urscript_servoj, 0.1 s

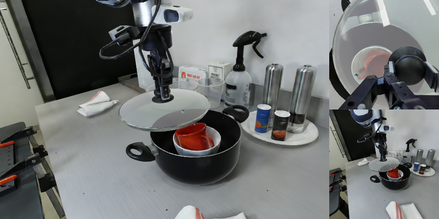R joints -6 20 -22 -117 10 137 -16, 533 -269 207, 2 1 -100, 32 95 1, 46. Camera 257 -673 390, 51 74 -43, 79 -60 -10
servoj([-0.1082, 0.3403, -0.3798, -2.0480, 0.1717, 2.3869, -0.2734])
rq_move(122)

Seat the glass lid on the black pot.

servoj([-0.1890, 0.5347, -0.3747, -1.7845, 0.2226, 2.2951, -0.3167])
rq_move(240)
